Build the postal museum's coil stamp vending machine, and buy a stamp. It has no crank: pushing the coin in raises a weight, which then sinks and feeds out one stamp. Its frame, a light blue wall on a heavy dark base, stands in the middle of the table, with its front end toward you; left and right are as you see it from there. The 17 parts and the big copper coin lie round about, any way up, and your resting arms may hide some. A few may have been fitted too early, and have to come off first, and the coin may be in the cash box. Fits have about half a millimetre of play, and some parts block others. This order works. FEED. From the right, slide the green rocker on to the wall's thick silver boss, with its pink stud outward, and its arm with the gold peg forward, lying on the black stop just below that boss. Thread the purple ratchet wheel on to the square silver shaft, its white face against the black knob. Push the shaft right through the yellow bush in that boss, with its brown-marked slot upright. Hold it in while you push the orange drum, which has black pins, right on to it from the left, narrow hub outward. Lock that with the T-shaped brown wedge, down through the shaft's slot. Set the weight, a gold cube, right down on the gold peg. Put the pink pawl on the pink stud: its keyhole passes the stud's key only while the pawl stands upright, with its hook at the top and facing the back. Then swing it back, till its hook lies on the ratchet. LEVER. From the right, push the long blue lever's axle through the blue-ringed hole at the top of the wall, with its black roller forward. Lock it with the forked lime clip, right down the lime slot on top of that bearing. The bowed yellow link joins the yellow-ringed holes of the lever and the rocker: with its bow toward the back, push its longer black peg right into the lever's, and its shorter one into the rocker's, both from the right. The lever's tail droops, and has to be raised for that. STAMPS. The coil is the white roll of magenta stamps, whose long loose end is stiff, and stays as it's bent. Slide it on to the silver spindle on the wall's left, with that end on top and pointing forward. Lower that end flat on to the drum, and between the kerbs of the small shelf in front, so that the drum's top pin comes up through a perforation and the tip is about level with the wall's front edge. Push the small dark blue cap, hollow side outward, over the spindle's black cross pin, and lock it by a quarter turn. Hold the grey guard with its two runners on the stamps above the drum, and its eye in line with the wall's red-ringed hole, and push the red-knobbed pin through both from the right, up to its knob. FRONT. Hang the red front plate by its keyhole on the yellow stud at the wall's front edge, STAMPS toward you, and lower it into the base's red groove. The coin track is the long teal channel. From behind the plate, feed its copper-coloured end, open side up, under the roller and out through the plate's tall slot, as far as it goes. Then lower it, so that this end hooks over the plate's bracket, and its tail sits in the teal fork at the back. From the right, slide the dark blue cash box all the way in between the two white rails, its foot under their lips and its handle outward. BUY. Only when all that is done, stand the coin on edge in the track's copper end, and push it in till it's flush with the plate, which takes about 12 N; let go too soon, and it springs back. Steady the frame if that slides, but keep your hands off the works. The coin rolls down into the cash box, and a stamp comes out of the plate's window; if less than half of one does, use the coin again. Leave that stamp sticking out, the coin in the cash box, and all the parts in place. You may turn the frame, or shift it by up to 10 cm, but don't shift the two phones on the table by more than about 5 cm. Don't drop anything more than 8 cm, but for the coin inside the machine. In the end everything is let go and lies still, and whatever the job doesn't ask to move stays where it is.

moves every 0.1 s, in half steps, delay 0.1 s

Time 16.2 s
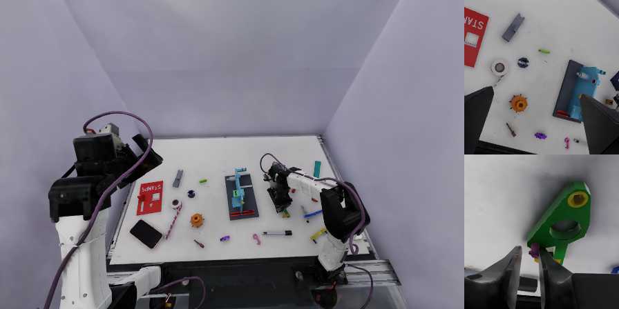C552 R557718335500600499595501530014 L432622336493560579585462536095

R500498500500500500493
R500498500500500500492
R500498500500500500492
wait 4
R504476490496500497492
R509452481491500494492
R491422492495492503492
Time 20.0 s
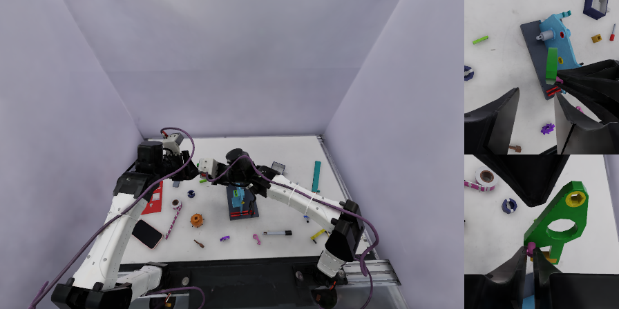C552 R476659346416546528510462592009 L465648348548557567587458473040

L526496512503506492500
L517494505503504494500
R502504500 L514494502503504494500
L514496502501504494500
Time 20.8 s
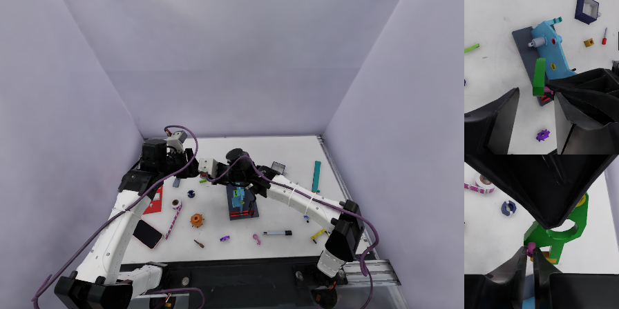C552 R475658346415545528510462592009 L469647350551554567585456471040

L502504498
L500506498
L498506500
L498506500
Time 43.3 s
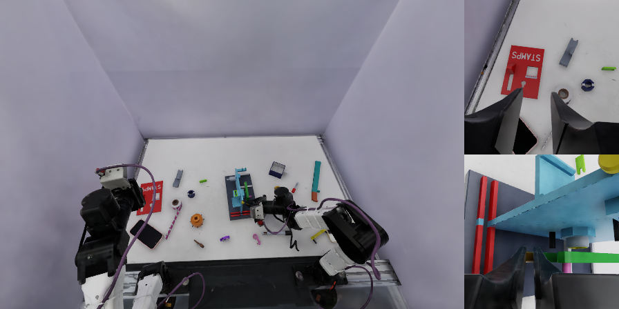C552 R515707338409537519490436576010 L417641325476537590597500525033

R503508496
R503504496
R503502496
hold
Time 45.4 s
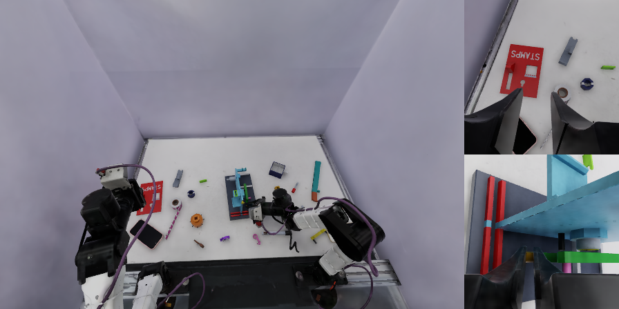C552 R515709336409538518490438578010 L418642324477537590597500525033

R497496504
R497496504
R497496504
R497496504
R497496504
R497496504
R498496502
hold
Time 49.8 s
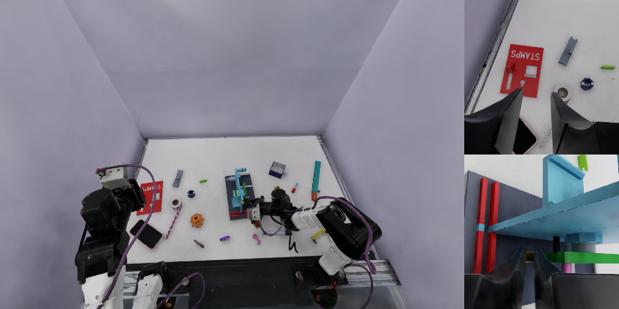C552 R513708338409537521490434575010 L418642324477537590597500525033

R516504499
R516504499
R514504498
R511502498
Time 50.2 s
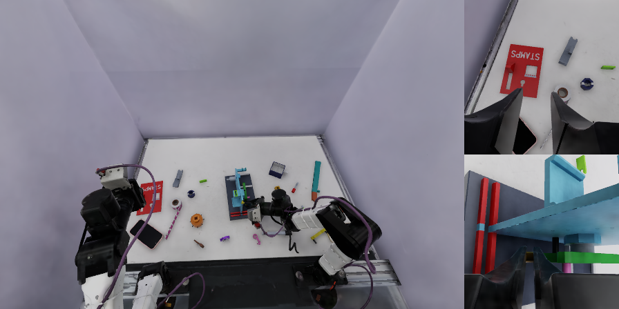C552 R514708337409536520489433573010 L418642324477537590597500525033

R508500499
R504500499
hold
hold
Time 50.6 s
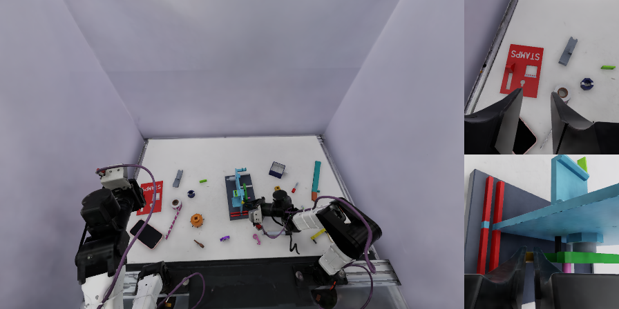C552 R514709337409536520489432572010 L418642324477537590597500525033

hold
hold
hold
R504500503
R502502502
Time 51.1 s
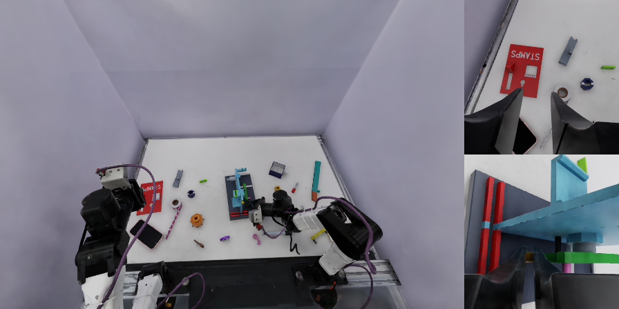C552 R514708336409536519489432572010 L418642324477537590597500525033

R501502504
R501502504
R501502504
R501502504
R501502504
R501502504
R502502502
R501502504
R501502504
R498502500
R494500499
R492500499
R494498499498502500492
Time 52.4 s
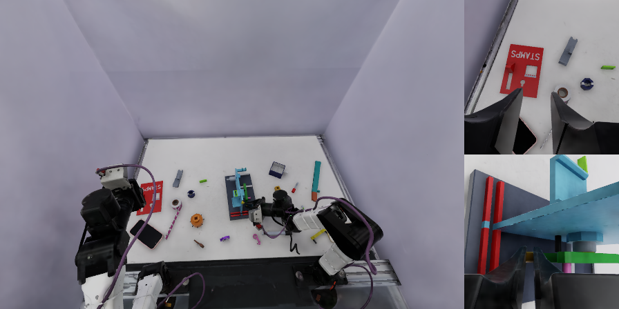C552 R514708337409536520489433573010 L418642324477537590597500525033

R492498499
R490496498
R490496498
R490494498
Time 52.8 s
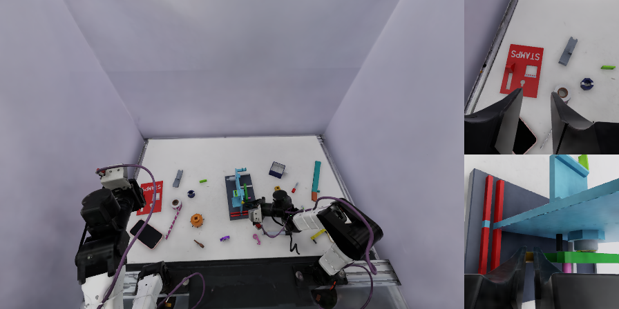C552 R514709337409537521490434574010 L418642324477537590597500525033

R492494501
R492494501
R492494501
R493494503
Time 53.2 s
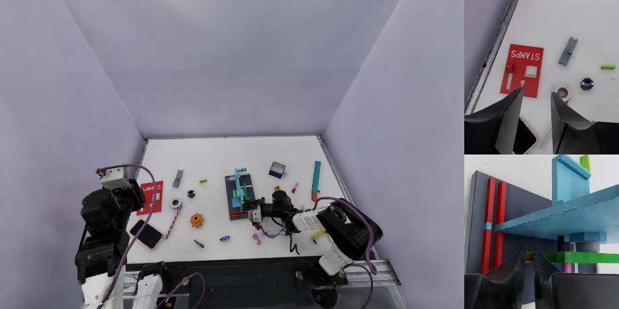C552 R514709336409537520490434575010 L418642324477537590597500525033

R495494503
R495494503
R496494501
R496496499
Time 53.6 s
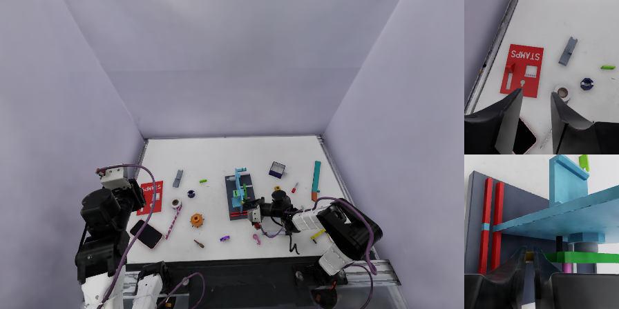C552 R514709337410537521490434574010 L418642324477537590597500525033

R496496499
R496496499
R496496499
R496496497
R496496499
R496496499
R496496499
R496496499
R498496500
R498496500
R498496500
R498496500
R498496500
R498496500
R498496500
R502498502500500500492
R507500505500502500492
R509500506
R509500506
R511500508
R511498508
R511500508
R511500506
R512504502
R512504502
R512504502
R512504502
R508504499
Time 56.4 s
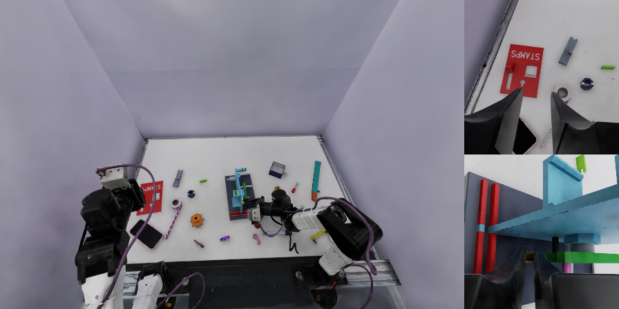C552 R513708337409537521490434574010 L418642324477537590597500525033

R508506499
R506508499
R506508499
R506508499
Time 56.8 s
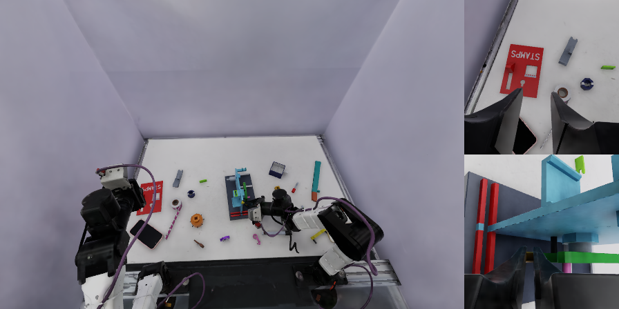C552 R514707337409536520490433574010 L418642324477537590597500525033

R506508499
R506508499
R506508499
R506508499
R506508499
R504508499
R504506499
R502504500
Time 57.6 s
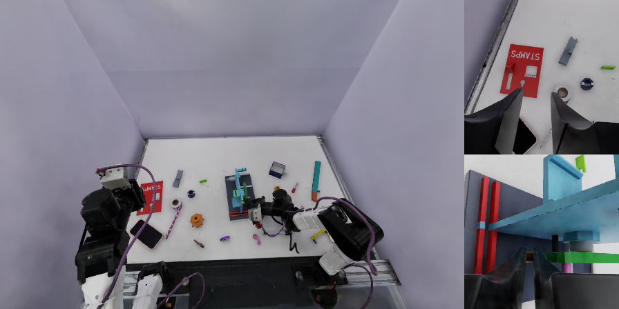C552 R514708337409536521490433574010 L418642324477537590597500525033

R502504500
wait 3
R496502499500500500492
R492502497
R490502496
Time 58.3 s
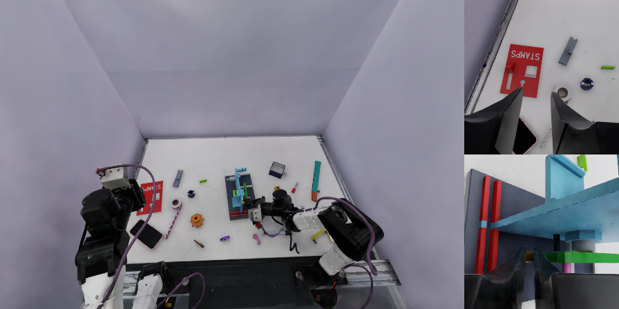C552 R514708337409537521490434574010 L418642324477537590597500525033

R488502496
R490502496
R488502496
R486502496
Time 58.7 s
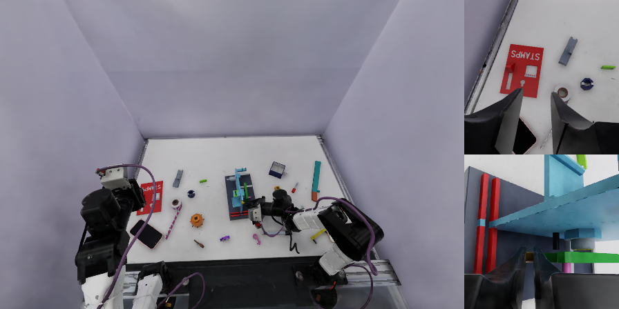C552 R515708338410537522490433574010 L418642324477537590597500525033

R486502496
R486502496
R488502496
R488500496
R488500496
R488502496
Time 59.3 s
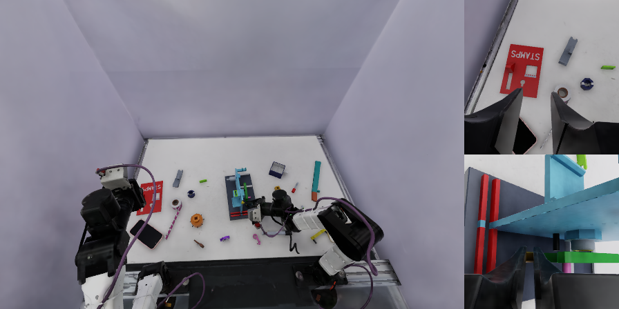C552 R514708337410537522490433574010 L418642324477537590597500525033

R492502499
R496502501
hold
hold
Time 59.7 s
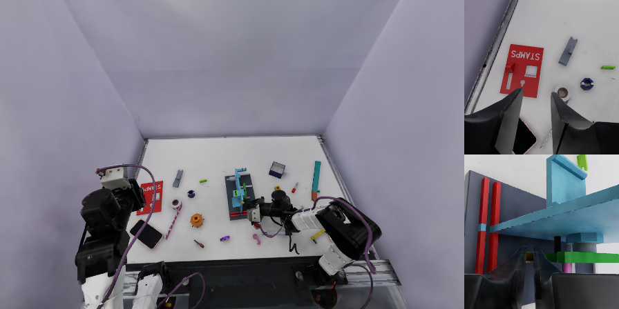C552 R513709337410537522491433574010 L418642324477537590597500525033

R496498497
R496498497
R496498497
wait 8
R504500503
R509500506500502500492
R509502506
R510498504
R512496500500498500492
R512496500
R512496500
R512498500
R512498500
R508498499
R506498499
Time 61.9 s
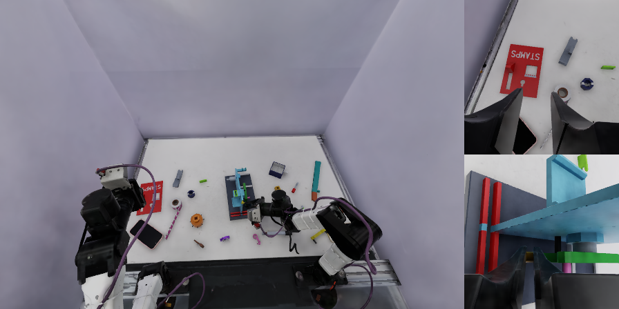C552 R514709337409537521490434575010 L418642324477537590597500525033

R504498501
R504498503
R503498505
R503498505
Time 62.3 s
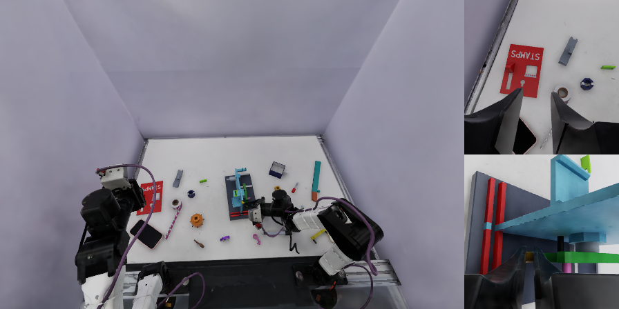C552 R514709336409537519489435575010 L418642324477537590597500525033

R503498505
R501498504
R501498504
R501498504
R501498504
R501498504
R501498504
R502500502
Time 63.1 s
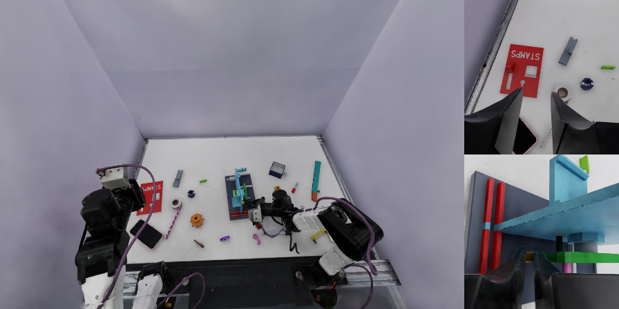C552 R514708336409537519489434574010 L418642324477537590597500525033

hold
R504502503
R504504503
R502504500
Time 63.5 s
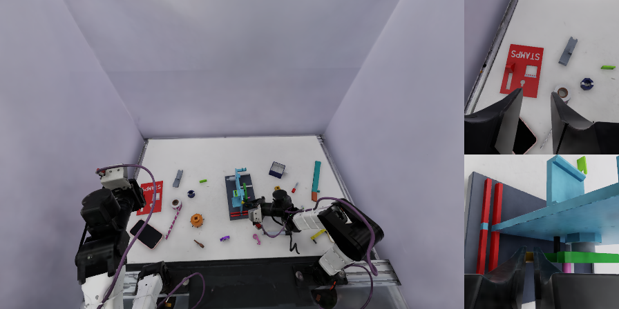C552 R514708337409536520490433574010 L418642324477537590597500525033

R502504500
R502504500
R502504500
hold
L525508518488522500506
L553516535476544500506
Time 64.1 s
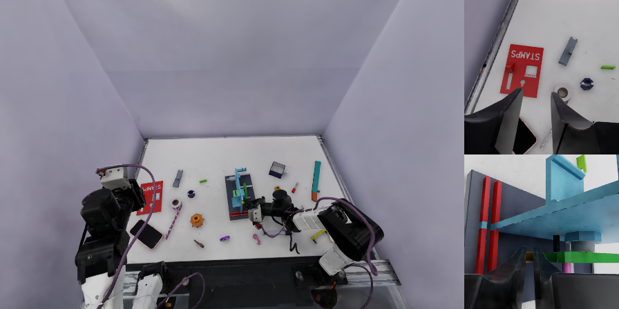C552 R514708337409537521490433574010 L418642324477538590597500525034

L586522560464568498510
L607526576456582497506
L625530577457590493509
L634534572457594489506
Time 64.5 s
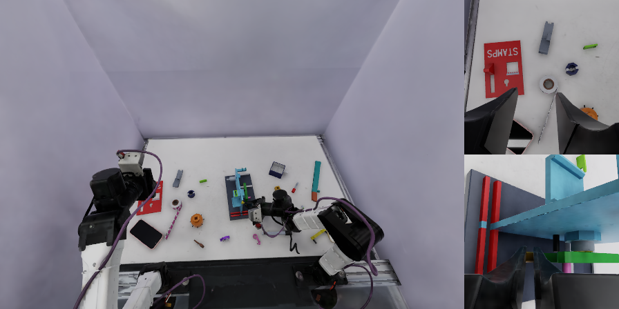C552 R514708337409537521490433574010 L428645336502553585600501498044

L642540561460596485510
L648538550461598480506
L655542541464598474510
L659548534462596470506
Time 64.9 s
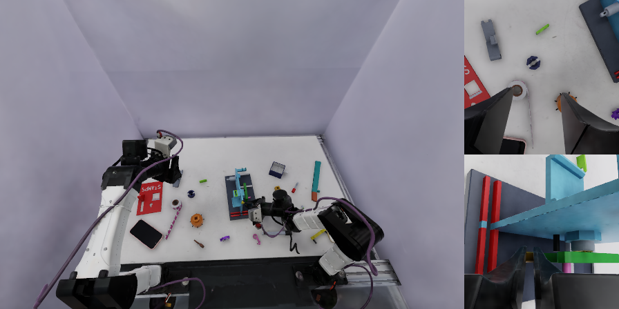C552 R514708337409537521490433574010 L447653350538569561589490456055

L661558520463592464500
L662558510462588459500
L661560495463580454500
L658560489463574452500
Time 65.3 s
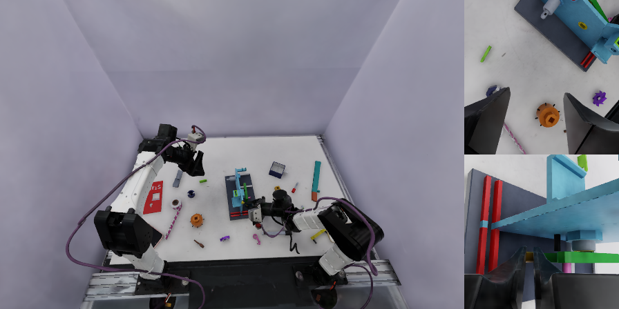C552 R514708337409537521490434574010 L470666360566571525561469427060

L644560476463564452500
L632554475465556454500
L606542472468542460500
L585532473473532465500
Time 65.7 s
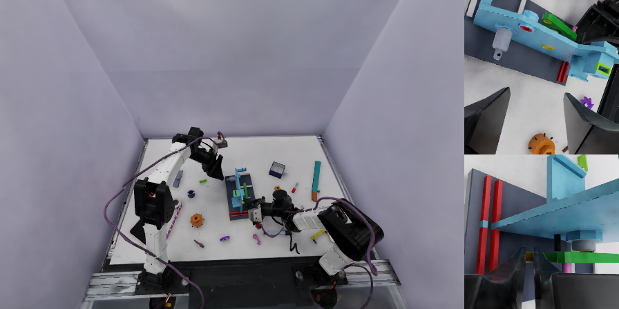C552 R514708337409537521490434574010 L491681361579561492531449420060

L553506472480520474500
L528484474485512479500
L514470478489506482500
L507466481490504484500
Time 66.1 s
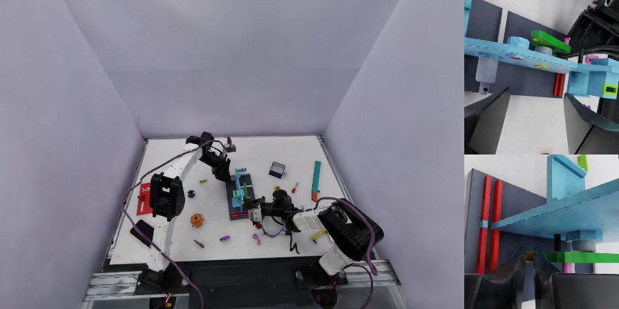C552 R514708337409537521490434574010 L499687360582554481519443420060

L507472481490502486500
L505472481490502488500
L505476485489502490500
L502480488491500492500
